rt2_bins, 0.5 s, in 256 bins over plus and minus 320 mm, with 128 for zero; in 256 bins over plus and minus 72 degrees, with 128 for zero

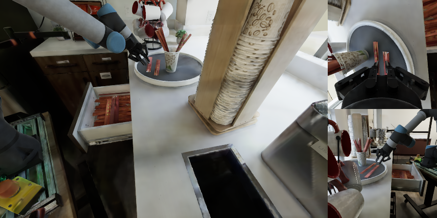R 666 121 77, 48 -30 -82, -61 56 -56, 20. Camera 271 -527 403, 47 56 -68, 78 -63 2

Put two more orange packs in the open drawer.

0 107 124 193 128 128 128 197
